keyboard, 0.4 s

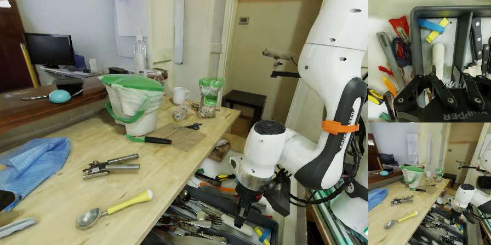R 201 540 401, -4 100 1, -49 -1 -87, 44. Camera 413, 2 44 90, 100 -4 0

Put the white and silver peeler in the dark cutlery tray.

> r63 x1
